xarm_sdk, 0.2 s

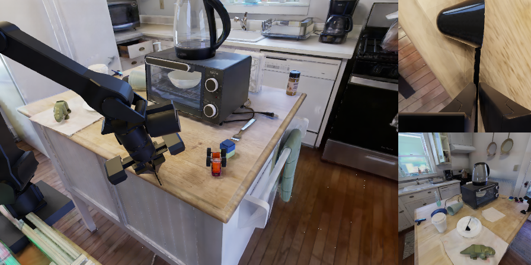R 227 -209 19, 33 7 -94, 79 -56 24, 2. Camera -83 -542 419, 71 44 -55, 51 -86 -2
arm.set_servo_cartesian([227.4, -209.3, 18.5, 165.7, -13.8, 58.2])
arm.set_gripper_position(22)

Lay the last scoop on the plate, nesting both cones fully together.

arm.set_gripper_position(3)
